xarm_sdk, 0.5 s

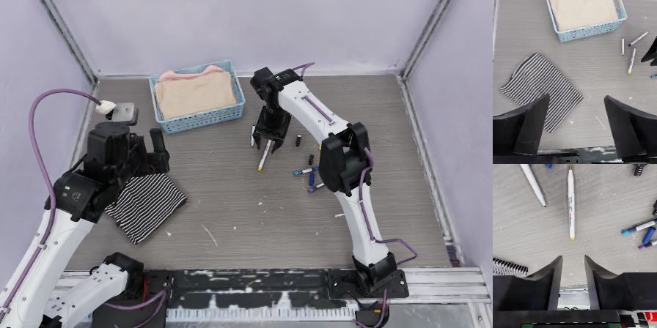R 382 -56 94, 7 6 -100, -31 -95 -8, 36. L 253 237 268, 83 -7 -56, -2 -99 10, 87. Camera -159 -9 949, 49 1 -87, 0 -100 -2
right.set_servo_cartesian([381.7, -55.8, 94.0, -175.3, -2.4, -18.2])
right.set_gripper_position(357)
left.set_servo_cartesian([252.7, 236.6, 268.5, 170.0, -55.3, 7.3])
left.set_gripper_position(850)

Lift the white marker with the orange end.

right.set_servo_cartesian([370.8, -48.2, 64.4, -179.9, 0.3, -18.9])
right.set_gripper_position(349)
